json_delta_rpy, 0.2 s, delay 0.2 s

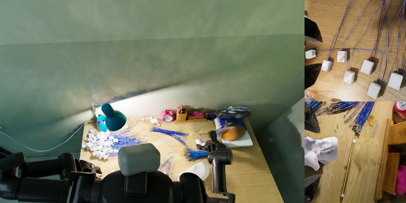R 424 -458 41, 54 20 -82, 34 -94 0, 80. L 147 257 117, 0 -32 -95, 95 31 -10, 41. Camera -106 -42 1388, 56 -1 -83, 1 -100 3

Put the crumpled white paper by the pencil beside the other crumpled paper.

{"right": {"position": {"x": -1.4, "y": -0.3, "z": 12.1}}, "left": {"grip": 0.45}}
